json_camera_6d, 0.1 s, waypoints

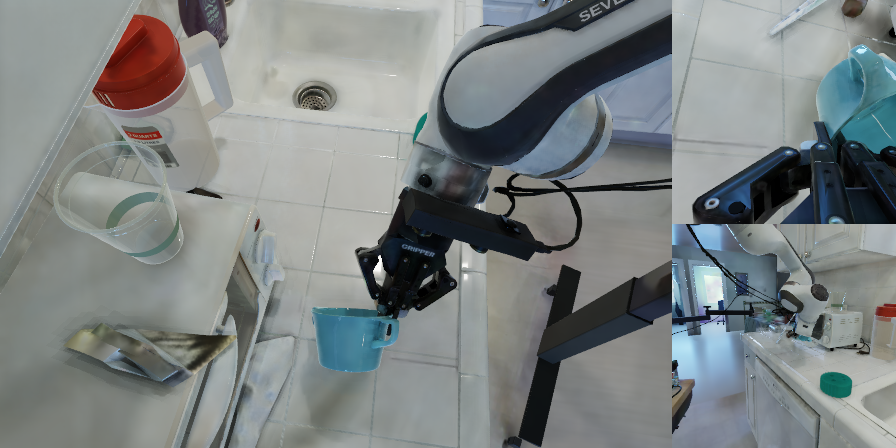R 61 122 530, -31 92 24, -94 -27 -21, 5. Camera 824, 0 -46 -89
{"arm": {"position": [0.061, 0.122, 0.530], "rotation": [0.128, 0.290, -0.948, -0.941, -0.266, -0.209], "gripper": 0.005}}

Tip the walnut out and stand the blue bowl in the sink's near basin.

{"arm": {"position": [0.037, 0.123, 0.534], "rotation": [-0.129, 0.167, -0.977, -0.903, -0.427, 0.047], "gripper": 0.000}}
